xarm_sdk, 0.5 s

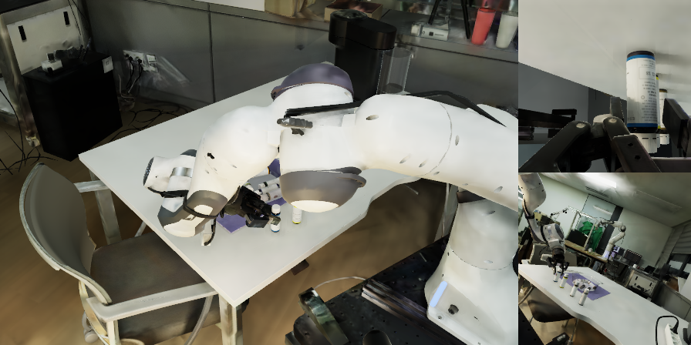R 449 150 51, -29 -80 -53, 94 -34 0, 39. Camera -307 679 836, 69 -44 -58, -54 -84 0
arm.set_servo_cartesian([449.3, 149.9, 51.5, -179.9, 58.0, 70.0])
arm.set_gripper_position(373)

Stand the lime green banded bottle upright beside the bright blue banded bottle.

arm.set_servo_cartesian([460.9, 174.6, 85.3, -174.4, 52.9, 78.4])
arm.set_gripper_position(386)
